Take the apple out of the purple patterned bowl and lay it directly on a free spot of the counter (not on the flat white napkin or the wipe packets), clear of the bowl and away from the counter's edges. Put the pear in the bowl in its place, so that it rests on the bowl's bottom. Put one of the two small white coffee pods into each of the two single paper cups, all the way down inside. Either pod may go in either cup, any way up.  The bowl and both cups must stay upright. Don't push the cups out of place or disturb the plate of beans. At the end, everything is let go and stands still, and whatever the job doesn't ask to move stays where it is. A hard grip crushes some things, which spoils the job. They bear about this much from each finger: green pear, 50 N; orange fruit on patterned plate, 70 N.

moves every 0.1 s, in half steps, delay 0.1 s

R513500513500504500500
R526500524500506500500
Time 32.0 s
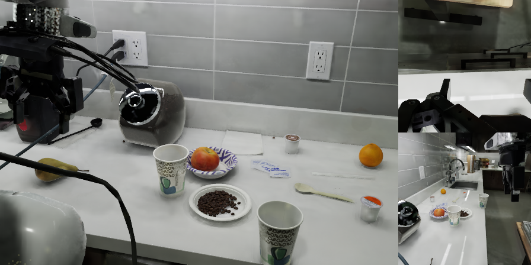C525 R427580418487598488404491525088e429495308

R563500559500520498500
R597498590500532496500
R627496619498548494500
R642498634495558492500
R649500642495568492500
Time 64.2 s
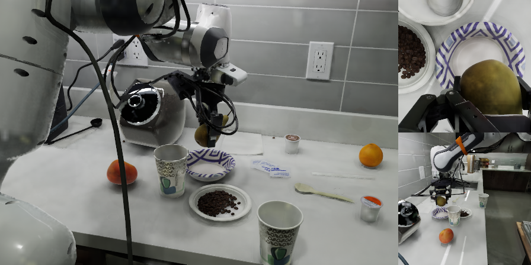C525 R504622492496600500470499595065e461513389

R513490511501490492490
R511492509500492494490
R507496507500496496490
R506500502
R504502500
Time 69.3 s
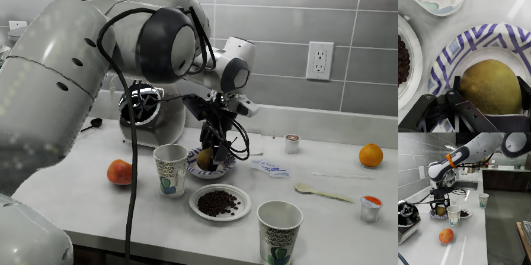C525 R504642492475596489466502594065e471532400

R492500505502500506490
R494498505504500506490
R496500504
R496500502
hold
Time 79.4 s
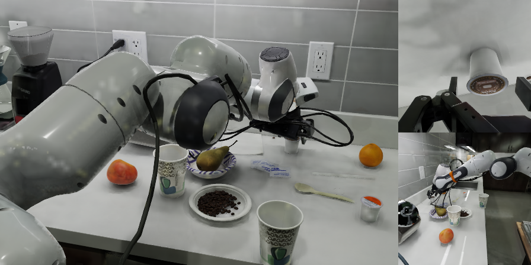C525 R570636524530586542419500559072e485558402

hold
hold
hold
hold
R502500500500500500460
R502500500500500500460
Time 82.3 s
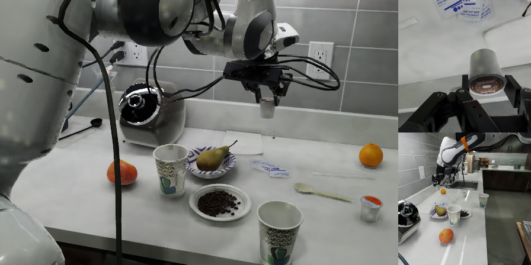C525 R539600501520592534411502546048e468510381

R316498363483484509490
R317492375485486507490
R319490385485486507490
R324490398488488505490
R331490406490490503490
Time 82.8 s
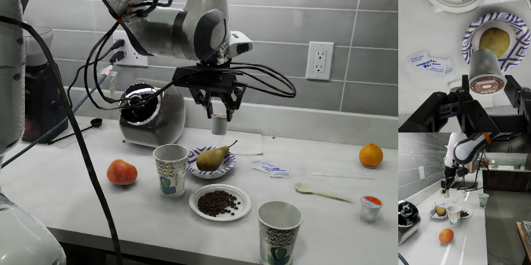C525 R509601483512596525407502537048e455497367

R356494422494494504490
R377496436
R415500455498502502490
R444502471
R471498486
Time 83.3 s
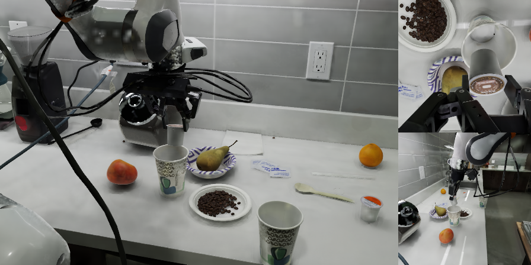C525 R484603471509598520405502530048e444491356

R488494497504506500490
R496490504504506500490
R497486508506506500490
R497486510506506500490
R497486510506506500490
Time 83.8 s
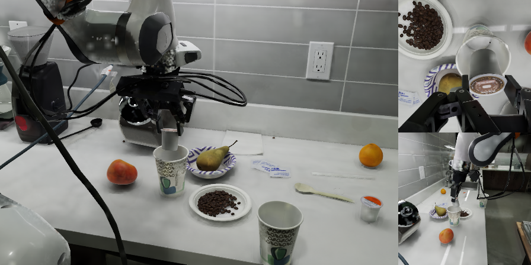C525 R482604469508598519405502530048e442491354

R497486508506506500490
R497490508
R498496504
hold
hold
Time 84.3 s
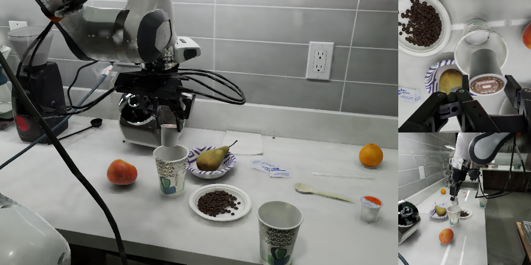C525 R482602470509597522405501532048e442491353

hold
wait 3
R502512504
R503526508
R505558508
R507588511
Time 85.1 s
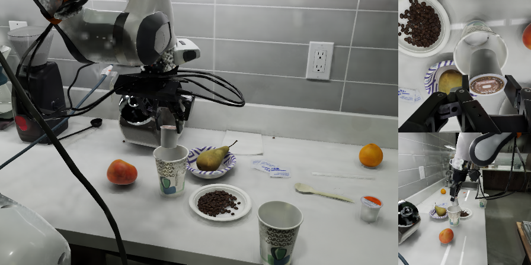C525 R482603470509597522405501533048e442491354

R507600509
R507600509
R509580509
R509562509
R509544507
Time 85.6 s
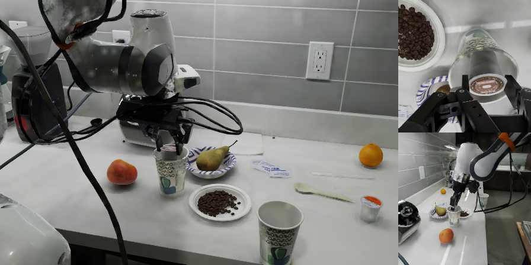C525 R481619470507597522406500533048e447493361

R508534505
R508522503
R508516503
R508510503
R508508505
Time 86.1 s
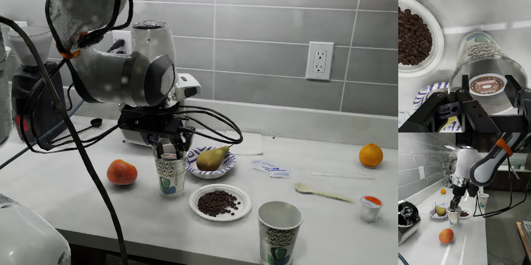C525 R481622470507597522406500533048e449494364

R508508505
R508508505
R506508504
R504506504
R504504506
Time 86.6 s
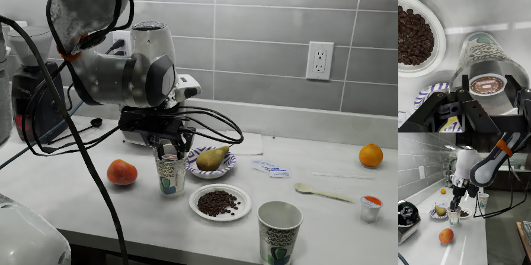C525 R482623470509597522405501533048e449495364

R504500506
R502498506
R502498506
hold
hold
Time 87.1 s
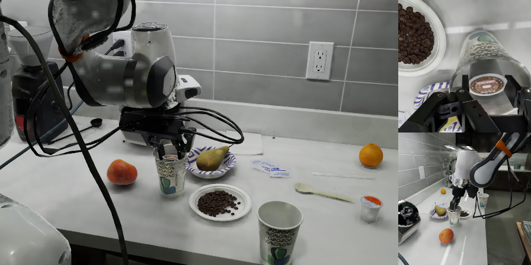C525 R482624471509597522405501532047e449495365

hold
hold
hold
R500498496498500500514
hold
hold
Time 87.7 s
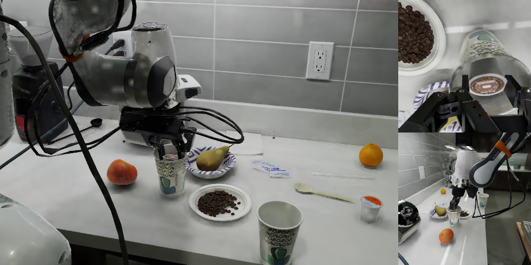C525 R482624471509597522405501532051e449495365

R498498496498500500496
R498498496498500500490
R500498498498500500492
R500496498500500500492
R500496498500500500491
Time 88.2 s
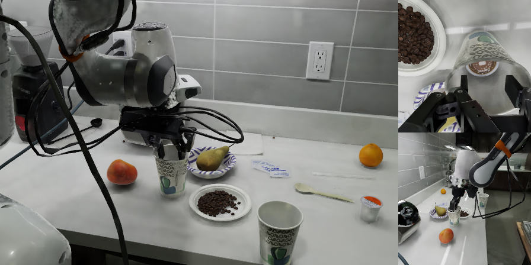C525 R482623471509597521405501532050e449495365

R498480494500500500492
R495464490
R501434482
R508412475
R553416464500506502500
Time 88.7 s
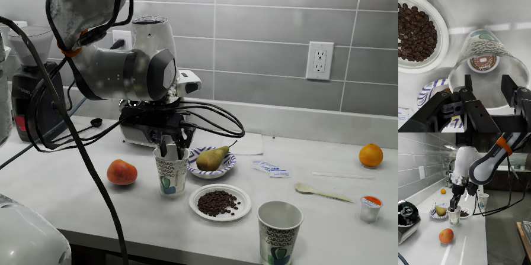C525 R483618470510597520406502533041e448494362

R598430456500508504500
R645456449498514506531
R672478452495518508531
R682494456493522509527
R681504466493524511518
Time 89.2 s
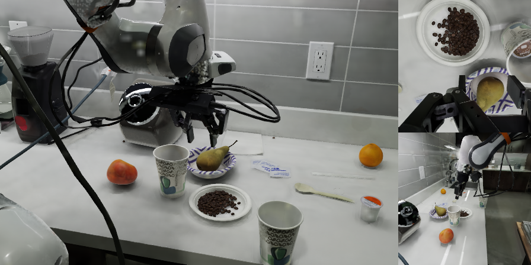C525 R508607460512598516411503545064e449493357

R678512476495526514508
R678516482495528516500
R680518484495528516500
R684516487495530516500
R685516489495530514500
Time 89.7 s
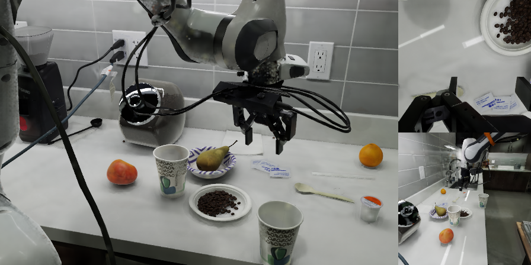C525 R542606450509599508423502563073e462498363

R687518489495530514500
R689522491495528514500
R691528493497530514500
R687542497499528512500
R685554499499526512500
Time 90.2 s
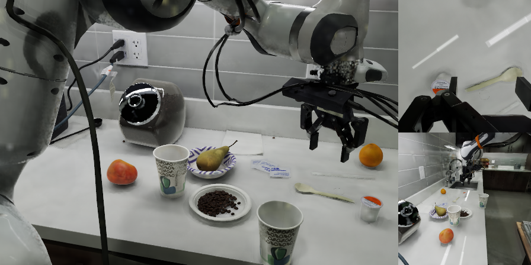C525 R576607442504600500437502577073e479512372

R654574504501520510500
R627586512501514508500
R583584521504510506500
R550572526506506504500
R526548526508504505500
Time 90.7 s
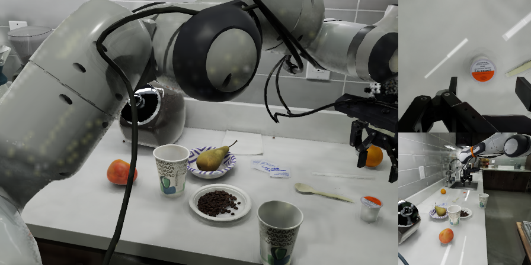C525 R597618439501600496445504583073e495531378

R514526523508502505500
R509512517508502505500
R507508515508502503500
R505512512508502503500
R503516510508500505500
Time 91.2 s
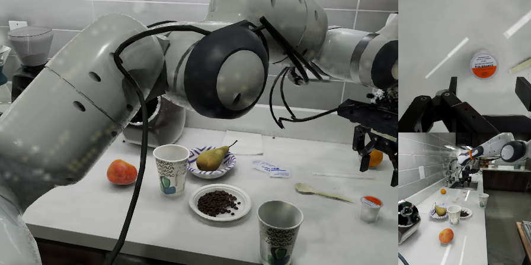C525 R598619441501600497445503584073e497536380

R504516506508500505500
R504512504
R504506502
R502500504
R500498504
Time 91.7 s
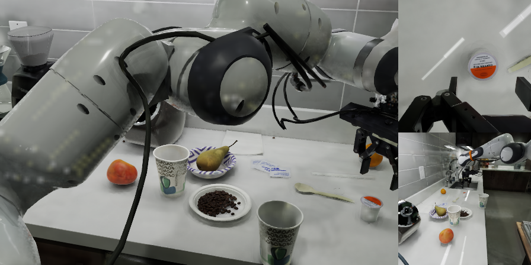C525 R599622442499600499447500585073e498538380

R498496504
hold
hold
hold
hold
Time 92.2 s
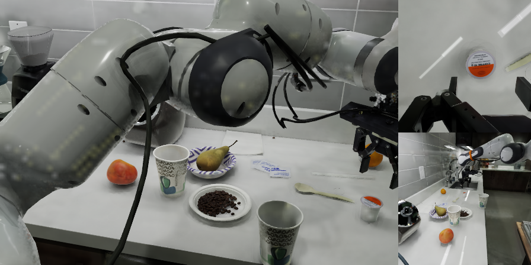C525 R599621442499600500445499584073e498538380

R496514496
R494528496
R492556495
R492580495
R494582498
R496574498
R496552498
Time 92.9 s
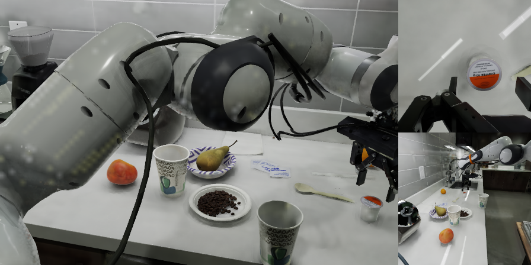C525 R598631442498600500445499584073e499540380

R498536500
R498520500
R498510500
R498506500
R498506500
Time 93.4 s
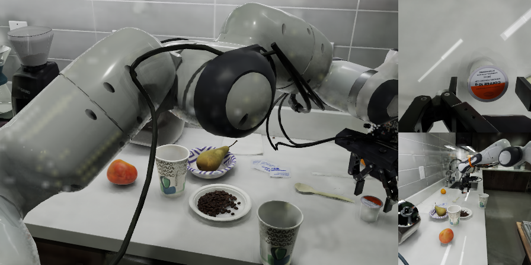C525 R598636442498600499445499584073e500542381

R498506500
R496504498
R496502498
R494498498
R494494498
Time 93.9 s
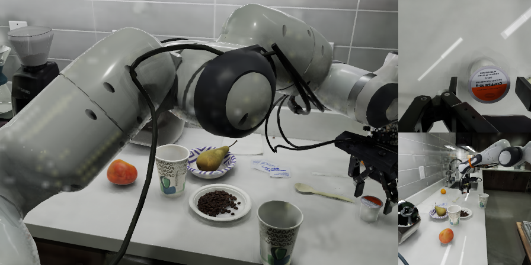C525 R598638442499600500445499584073e500542380

R496492500
R496492500
R496496500
hold
hold
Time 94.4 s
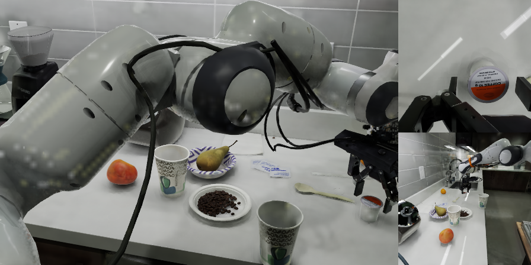C525 R598637442499600500445499584073e499541380

hold
hold
hold
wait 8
R504500500498500498460
R502500500498500498460
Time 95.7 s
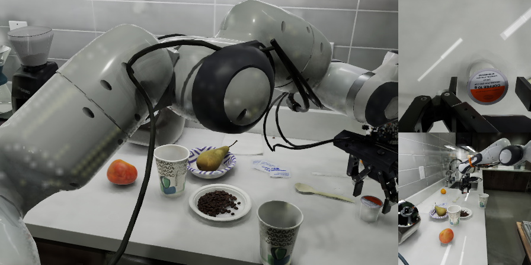C525 R597637442499600500445499584071e499540380

R502500500500500498460
R502500500500500500460
R500500500500500500460
R500502500500500500460
R500502500500500500460
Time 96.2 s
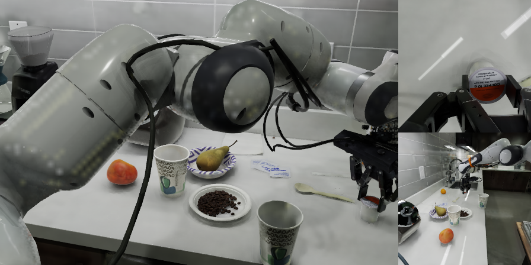C525 R598637442500600500445500584048e499540380

R500502500500500500460
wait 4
R500486500
R500470500
R490426495
R483384491
R452356472496500504490
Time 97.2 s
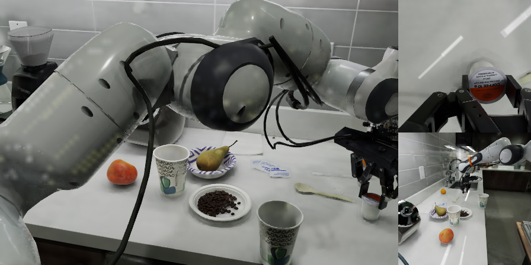C525 R598631442501600501445500584048e497536379

R419342453496498506490
R383360430494498505490
R355382412493498507490
R332412396491496507490
R320434389492496505490
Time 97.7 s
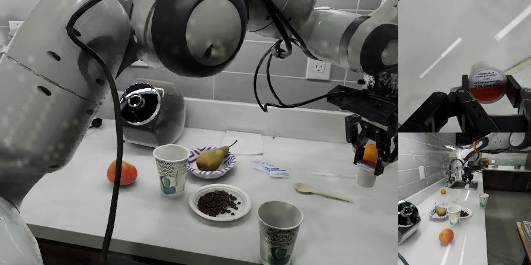C525 R584607435498600500445499583048e485516372

R316456387494496504490
R314468389
R322478391
R330484396496498498490
R355490410
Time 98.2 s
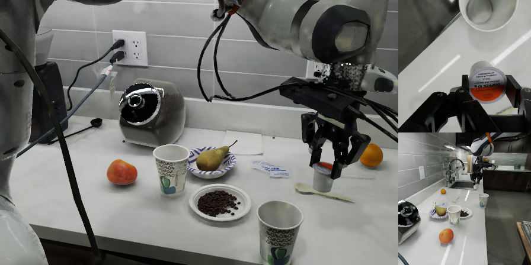C525 R554602418494600497442499582048e465497357

R380494426
R418500449498502494490
R449504466500502494490
R476500480498504494490
R495496490498504494490
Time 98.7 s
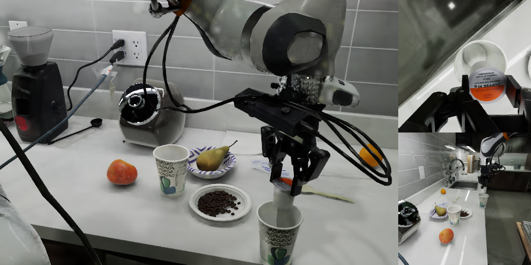C525 R537604408493600497442498581048e452491347

R504490496498504494490
R508486499498502494490
R508486501498502494490
R510484501498502494490
R508486501498502494490
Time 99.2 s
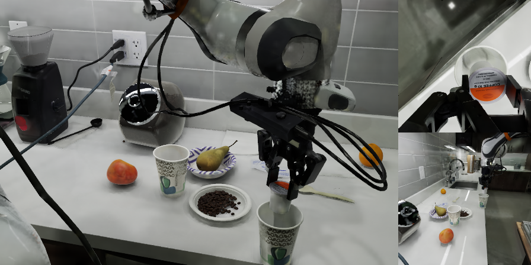C525 R537604407494600497442499581048e451491346

R504490500
R502494500
hold
hold
hold
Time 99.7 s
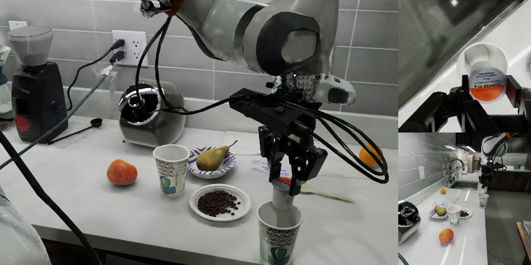C525 R538602407497600497443501582048e450490345

hold
R500516504
R500528506
R499558508
R499586510
R501596508
R501596508
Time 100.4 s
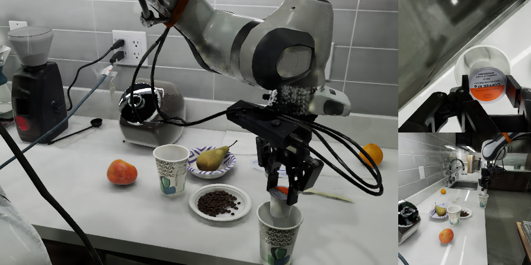C525 R537609408497600497442501582048e452491346

R504576506
R505558508
R504540506
R502532506
R502520506
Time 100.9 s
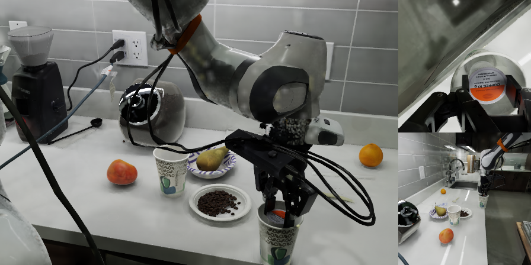C525 R537622408497600496442502581048e457493351

R502514506
R502508506
R502506506
R502506506
R502506506
R502506506
R502506506
R504504504
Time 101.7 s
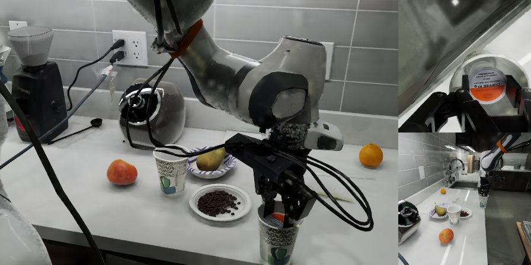C525 R537624408497600496443501582048e458493352

R504502504
R504498504
R504498502
R504498502
hold
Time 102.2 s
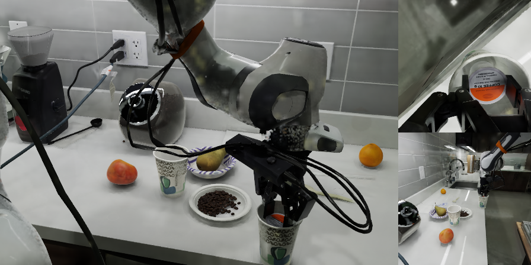C525 R537624408497600497443501582048e458493353

hold
hold
hold
hold
R498498498500500502514
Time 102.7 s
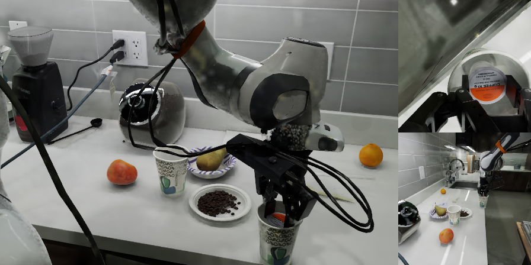C525 R538624409497600497443501582048e458493353

hold
hold
R498498498498500502496
R498498496498500502490
R500498498500500500492
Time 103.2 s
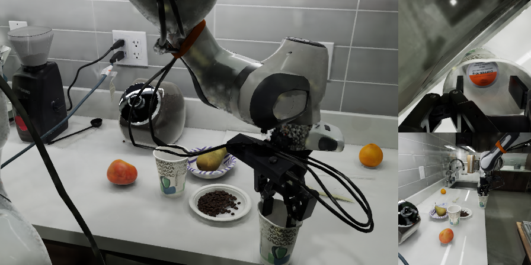C525 R537624409496600497443500582050e458493353

R500498498500500500492
R500498498500500500491
R500488498500500500494
R500476498
R502460498
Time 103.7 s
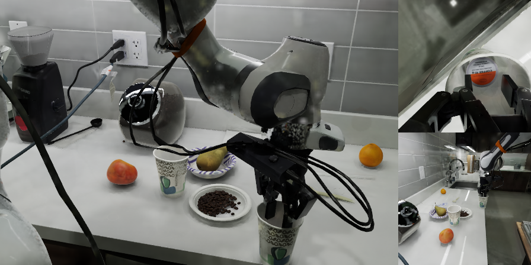C525 R537623409496600497443500582041e458493353

R502446498
R500412500
R498384502
R489354515500496496540
R479336530502494494540
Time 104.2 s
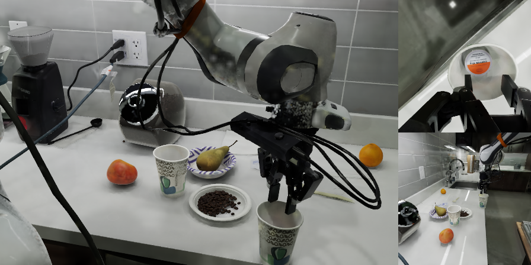C525 R538611410495600497443499582043e455492350

R461342559502490494540
R445356580501488492534
R430388603500488494524
R420414620498490494515
R418444626498494494506
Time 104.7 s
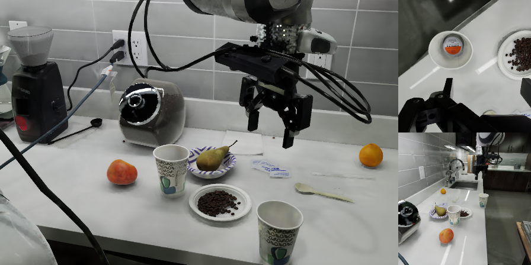C525 R530584423497600499435498576085e447490344

R420464626500496494500
R435484609
R448496594498500498500
R468502568
R480504551
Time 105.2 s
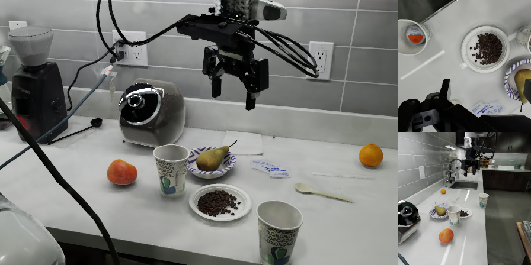C525 R514577445499600500430499571088e446490348

R494504530498506498500
R499502518500508498500
R499502510500508498500
R499502508500506498500
R499502508500506498500
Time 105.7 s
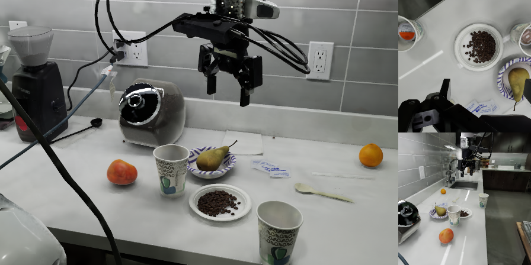C525 R514577448499600500430499571088e447491351

R499502508500506498500
R500502506
R500502506
R502502504
R504502502
